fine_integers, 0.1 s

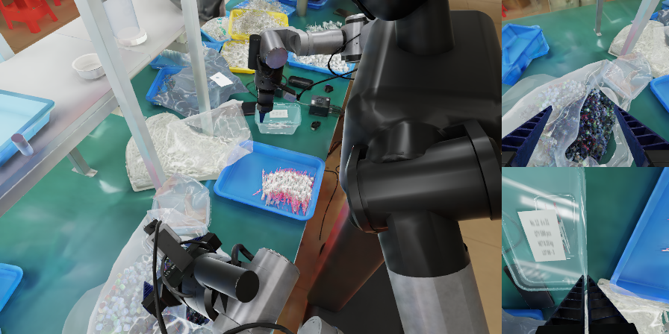R 361 -302 84, 0 0 -100, -32 95 0, 6. L 337 329 234, 77 -20 -61, -27 -96 -2, 103. Camera 99 483 819, 23 -59 -77, -93 -36 0
36054,-30195,8436,-5035,30980,-26,612,33748,32896,23446,27059,-3856,13400,10334

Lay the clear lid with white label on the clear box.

35952,-30200,7756,-5040,31018,-3,0,33749,32896,23446,27059,-3856,13400,10340
